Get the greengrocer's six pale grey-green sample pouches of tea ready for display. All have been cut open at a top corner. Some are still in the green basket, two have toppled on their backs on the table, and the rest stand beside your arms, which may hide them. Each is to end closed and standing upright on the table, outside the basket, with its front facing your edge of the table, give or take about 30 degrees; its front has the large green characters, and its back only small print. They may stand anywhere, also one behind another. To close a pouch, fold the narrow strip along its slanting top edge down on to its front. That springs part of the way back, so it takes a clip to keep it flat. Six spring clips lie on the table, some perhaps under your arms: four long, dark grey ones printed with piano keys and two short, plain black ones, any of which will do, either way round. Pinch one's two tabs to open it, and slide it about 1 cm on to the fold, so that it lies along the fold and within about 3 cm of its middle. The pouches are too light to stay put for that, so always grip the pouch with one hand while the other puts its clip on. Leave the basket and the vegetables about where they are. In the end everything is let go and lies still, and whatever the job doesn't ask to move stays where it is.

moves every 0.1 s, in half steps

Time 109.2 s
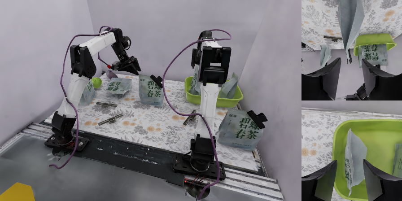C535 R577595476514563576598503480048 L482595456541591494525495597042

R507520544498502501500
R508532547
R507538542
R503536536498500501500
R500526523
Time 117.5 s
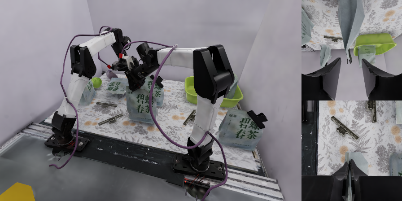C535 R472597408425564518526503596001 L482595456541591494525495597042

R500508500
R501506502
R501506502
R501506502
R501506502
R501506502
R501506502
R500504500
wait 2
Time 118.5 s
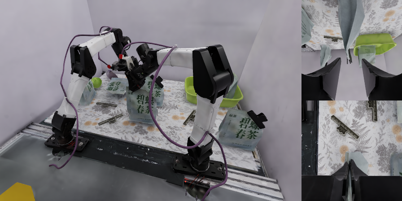C535 R472598408426564518526504596001 L482595456541591494525495597042

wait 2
R497502505502500501500
R496506507503500505500
R496514507503500505500
R496518509506500507500
R496512509506500509500
R496508509508500508500
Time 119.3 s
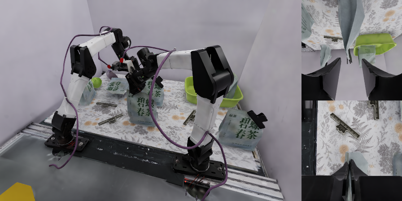C535 R472603408425564518526504596001 L482595456541591494525495597042

R501512504503500505500
R506516498
R506516500498502501514
R508514498498502499508
R508514498497502497519
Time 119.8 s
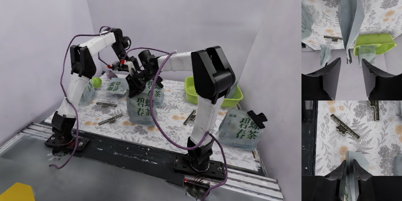C535 R472604408423562518526504597011 L482595456541591494525495597042

R505504503499502498510
R504502501499502498532
R504502501499502498523
R512498497499500496516
R520496491
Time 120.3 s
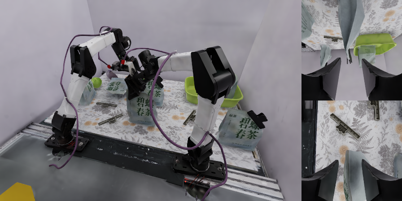C535 R473605408424563518526505596043 L482595456541591494525495597042

R531488486497498497500
R539476482
R545456482502498501500
R543436484505498505500
R527442485506496507500
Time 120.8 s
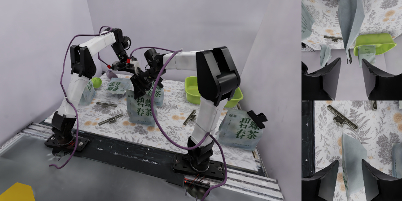C535 R480603408426565519529505595043 L482595456541591494525495597042

R511454487506494507500
R497466488506492507500
R493468489506492507500
R494468491506494507500
R494468491506494507500
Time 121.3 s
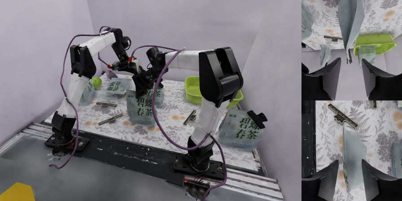C535 R483601407426565519529505596043 L482595456541591494525495597042

R494468493506494507500
R493474496505496505500
R496484499
hold
R499506498
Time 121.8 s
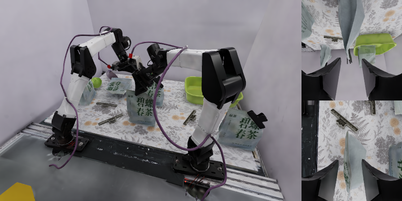C535 R482597406424562519527503596043 L482595456541591494525495597042

R500506500
R498506501
R498506501
R498506501
R500506500
R501506502
R501504502
R501506502
R501506502
R501504502
R501504502
R501504502
R501504502
R501504502
R524490506495520503500
R548474508491538506500
R602448504490572515500
R649424500492598523500
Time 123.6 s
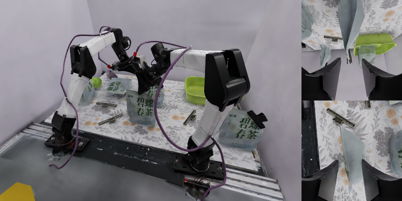C535 R486596407426563525537508592043 L482595456541591494525495597042

R669446497485616521500
R665478500474622517500
R644548504451620509500
R635602504433618503500
R627628496425616497500
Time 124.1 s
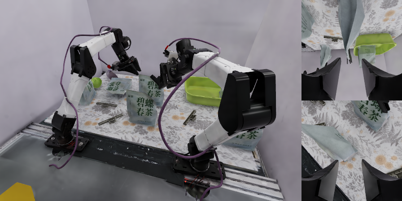C535 R515591407452563560586522546043 L482595456541591494525495597042

R626632485424614493500
R626630475428614486500
R628628466431614481500
R627626463438612475500
R626622461445608471500
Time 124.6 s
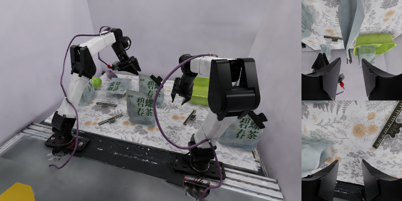C535 R537616405496591542593518469043 L482595456541591494525495597042

R606620472458584474500
R587616483469562477500
R560598491481536484500
R539578500493518489500
R527550499500510492500
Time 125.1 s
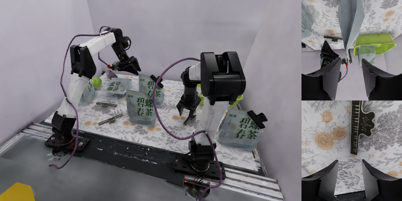C535 R548635402513597521582501442043 L482595456541591494525495597042

R521532494500506494500
R519518495500506494500
R519514493498506494500
R518512491497506495500
R516510492497506495500
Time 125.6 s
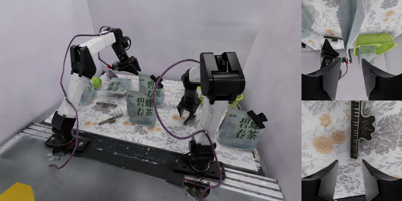C535 R549637402514597522581502442043 L482595456541591494525495597042

R516510490497506495500
R516508490498504494500
R514508490498504494500
R511506493498504494500
R506500500
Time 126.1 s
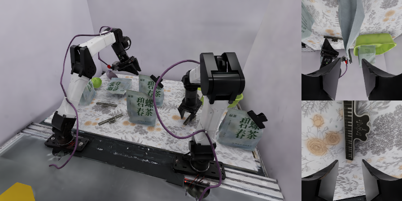C535 R551639401516597520580499440043 L482595456541591494525495597042

R503498503
hold
hold
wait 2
R499502504
R500508506
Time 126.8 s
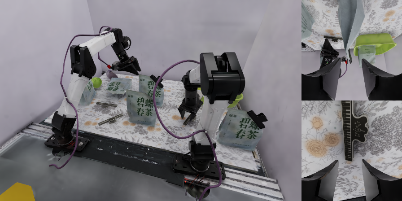C535 R551639401517596520580498440043 L482595456541591494525495597042

R501512510
R501516512500502500500
R502518508
R502518506
R501518504
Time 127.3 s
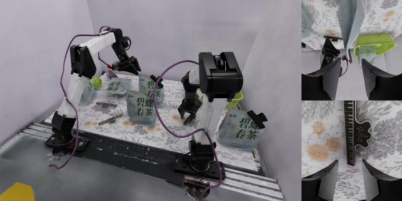C535 R551641403517596520579499439043 L482595456541591494525495597042

R502520499
R501522498
R501520496
R501520498
R501520498
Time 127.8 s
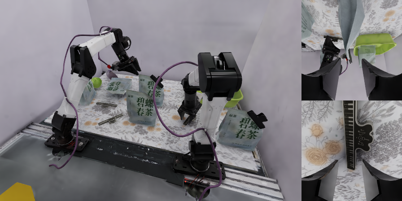C535 R551644403517596521579499439043 L482595456541591494525495597042

R501520498
R501520496
R501520496
R501520496
R500500500
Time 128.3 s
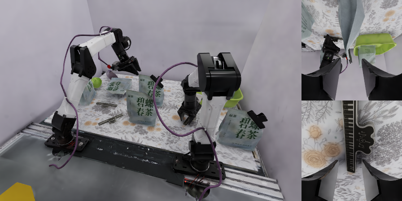C535 R551645403517596521579499439043 L482595456541591494525495597042

hold
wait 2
R500500500500500500460
R500500500500500500460
R500500500500500500470
R500500500500500500482
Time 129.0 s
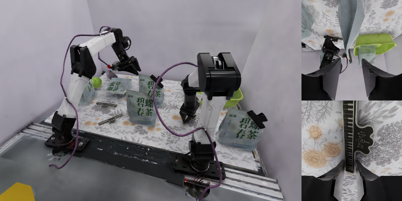C535 R551645403517596521579499439019 L482595456541591494525495597042

R500500500500500500482
R500500500500500500482
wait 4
R499494490496500499490
R499488482492500500490
R500464477489496499490 L488492495508514500514
R499438473487492499490 L478486487518526499514
R469392483499468496490 L454474473529544501511
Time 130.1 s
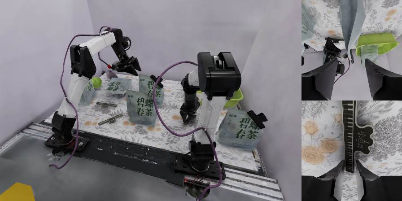C535 R551642401518597517579496439019 L481596454540591492531494595055

R441354497511442493490 L432460462537554501500
R410334495522420490490 L418444462547558498500
R391334485526406489490 L409442462551560499500
R396348457526404487490 L410456457550560501500
R404356440525404485490 L415472458548562502500
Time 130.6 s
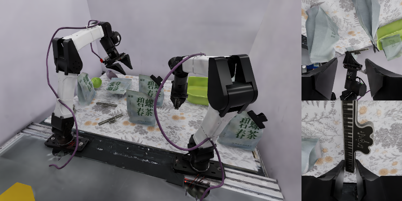C535 R533614402507591541598500482019 L467587443540592496558478578055

R412358424529400484490 L420490455544562503500
R416354417535396485490 L426500453542564503500
R421362413540388485490 L433508451541564500500
R428370414542384485490 L439510450539566498500
R424392431545382482490 L445520448536566497500
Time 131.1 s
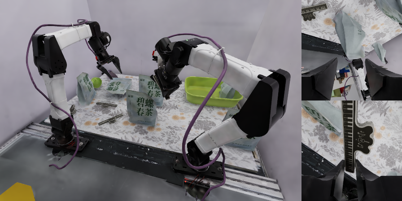C535 R515588388479579558589491545019 L454587429539592497581468549055

R417410443545378482490 L451524447533568493500
R397436463546378480490 L460532442530570490500
R379450482550376479490 L466536441527570487500
R353470506555376481490 L472540441526570481500
R330488524558376483490 L476544440524570479500
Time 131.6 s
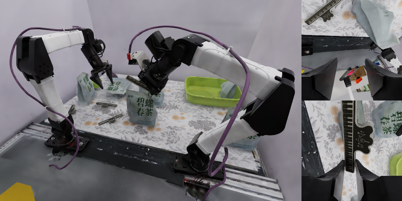C535 R498581382452572550537465586019 L446594413540591490591461512055

R321524541558380483490 L480546441523570475500
R316556546555384481490 L484548440520570474500
R323582544554388484490 L486552440519568470500
R329588541555390488490 L488554439519566470500
R342598529552390495490 L493556440519560468500
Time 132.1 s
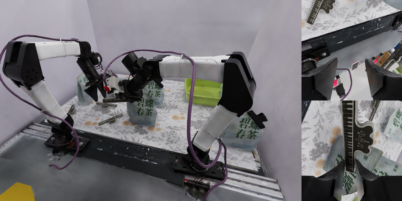C535 R473601391441575531474446580019 L440604398545587478584451478055

R352604520551390497490 L495558443519556468500
R377600505544402501490 L507556457516542475500
R398594496536414503490 L519554468511528480500
R424568487525434508490 L525542483509516485500
R440546483517448510490 L525534491506508490500
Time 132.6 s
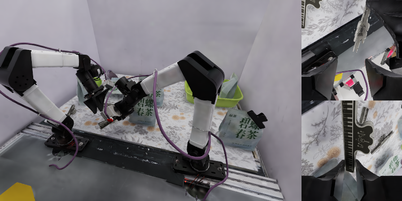C535 R459627393439578515437441551019 L439614388547584472574445460055

R456524481509462512490 L520520499504506493500
R468512480504474509490 L516512500502504493500
R472502480501480510490 L513506501500502494500
R476496481500484508490 L511506501
R478496479498486509490 L511504501
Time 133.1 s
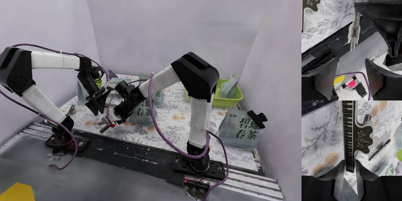C535 R457630393438577513434439544019 L440616387547584472572445458055

R480496478498486509490 L511502501
R478496479498486509490 L511502501
R480496478498486509490 L511502501
R481496482498488507490 L509502502
R486496485497492505490 L507502502
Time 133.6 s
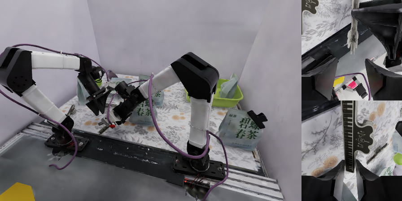C535 R455629391435576509433438541019 L441616387549583472571444458055

R492498492 L504502501
R497500497
hold
hold
hold
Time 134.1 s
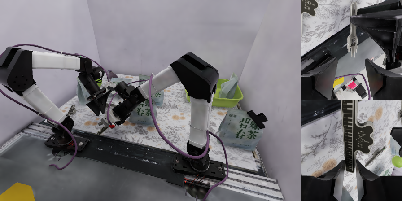C535 R454629390434575507434437541019 L442616387549582472571443458055

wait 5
R497494505502502501490
R494488508503502503490
R486480510504502507490 L499500498
R479472514504502509490 L499502496
R473464515507504511490 L501502496501502502500
R469458516507504513490 L501502496
R469454516507504513490 L501500498501502502493
R472456518505504513490 L500500500501502502493
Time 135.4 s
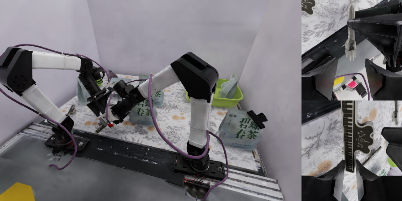C535 R452627391432573508435435539019 L442617386549582470570443458052

R477462516505504511490 L501500502502500501494
R481466515504504509490
R485472514504504507490
R485472512502504508490
R487474512502504508490
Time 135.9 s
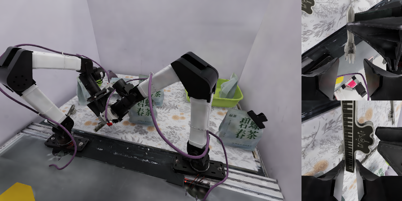C535 R451625392431571509436433539019 L442617386548582470571443458049

R487474512502504508490
R488478511502504506490
R492484508
R497492505
hold
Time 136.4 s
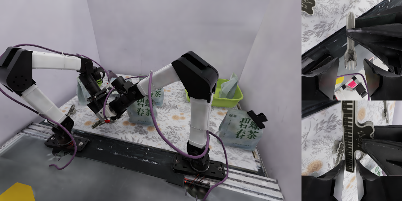C535 R449622393428569511439431539019 L442617386548583471571444458049

R502504501
R502504501
hold
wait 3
L500498500499500498460
L500498500499500498460
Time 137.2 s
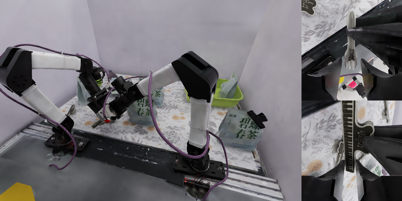C535 R449622393429569511439431539020 L442617386548583471571444457027

L500498500499500498462
R502502499500500500480 L500498500498500499485
R499500498502500499483 L501498498498500499488
R499500498502500499483 L501498498498502499488
R502500499502500499483 L501498498498502499488
R501500498500500500519
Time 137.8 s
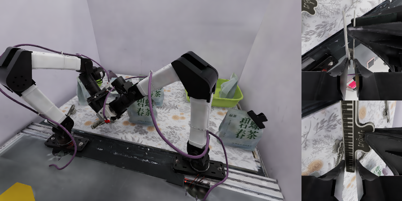C535 R449622393429569511439431539018 L442617386548583471571445457012

R501500498500498500519
R507500496499498498518
R513502493
R528490489497498495500
R543480484497498495500
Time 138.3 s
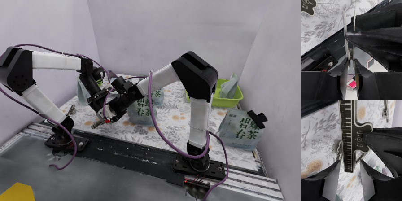C535 R449622393429569511439431539036 L442617386548583470571444457012

R556466483497498495500
R559456480
R558466483493500496500
R558488483488502493500
R564494477472516487512
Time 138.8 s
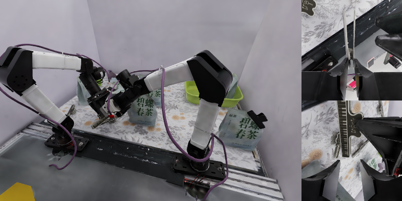C535 R455614392428568513441429538036 L442617386548583471570444457012

R573492472456528481512
R593448467439552481509
R603398467429570483500
R608368472429584488500
R615370474426590486500
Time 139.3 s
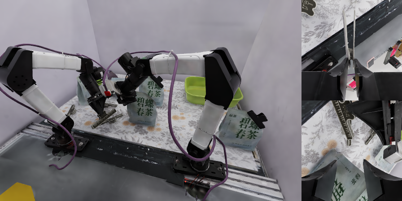C535 R464601391434574513451446568048 L442617386548583471570444457012

R608416486424592479500
R599458499421592473500
R576506521419592467500
R563538537418590464500
R552548540429578467500
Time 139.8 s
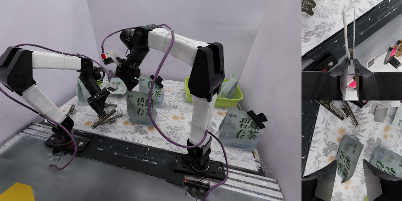C535 R474586400448584515498481598048 L442617386548583471570444457012

R547542535441568472500
R542528518457550478500
R534514512469538483500
R530508503479524489500
R525506500483516492500
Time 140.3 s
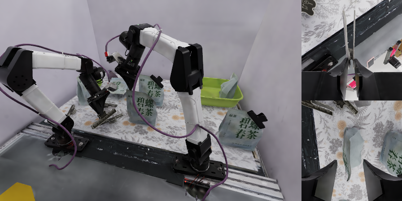C535 R476590407459590511523498597048 L442617386548583470570444457012

R525506493488510493500
R523504492488508495500
R520502491490506494500
R520502491490506494500
R520502491490504494500
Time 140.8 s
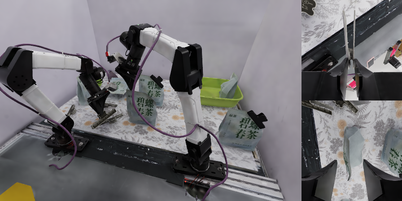C535 R476591407460591511525499597048 L442617386548583470570444457012

R521504492490504494500
R519504493492504494500
R514504492493502496500
R506502492
R501500496
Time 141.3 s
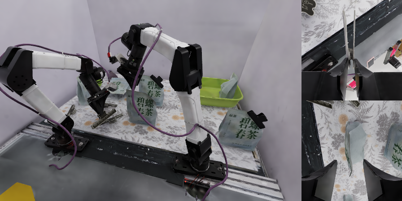C535 R479591406463592508526502596048 L442617386548583470570444457012

hold
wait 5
R482508511503502505500
R466518521508504506500
R455540526508504506500
R448564524505502505500
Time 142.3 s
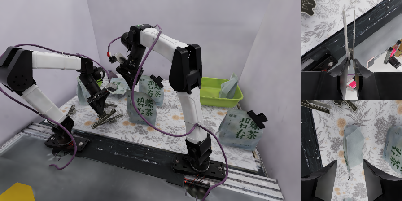C535 R477592408461591510528501596048 L442617386548583470570444457012

R458574513502502499500
R464568505501500498500
R473546499
R481530499504498499500
R489520499
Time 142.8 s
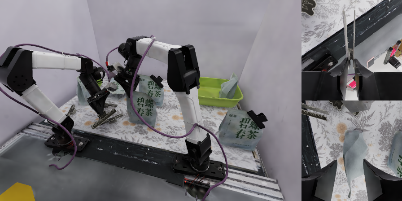C535 R473603409462592508529504596048 L442617386548583470570444457012

R491514496
R493512496
R495510495
R493506496
R493506496
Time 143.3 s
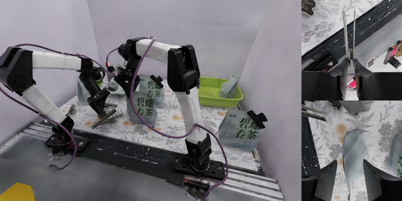C535 R473604409461592508529504596048 L442617386548583470570444457012

R494506493
R495502495
R498496499
R499490502
R501490502
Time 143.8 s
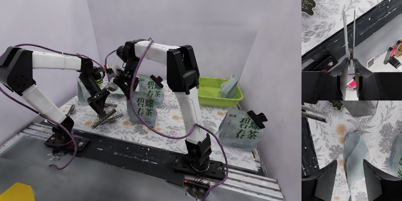C535 R472606409463592509528502596048 L442617386548583470570444457012

R502492499
R502492499
R501492498
R501492498
R501492498
R501496498
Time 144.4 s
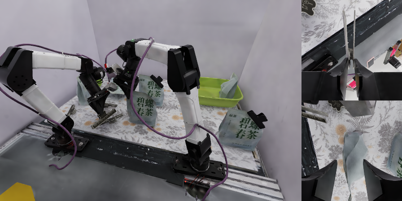C535 R472605409462592510528501596048 L442617386548583470570444457012

hold
hold
hold
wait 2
R500502500498500499460
R500502500498500499460
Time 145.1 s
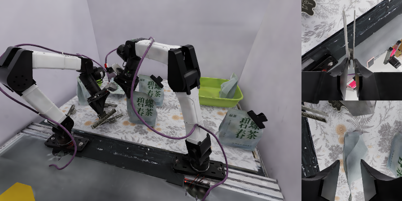C535 R472604409462592510528501596023 L442617386548583470570444457012

R500502500498500499463
R500502500498500499493
hold
hold
hold
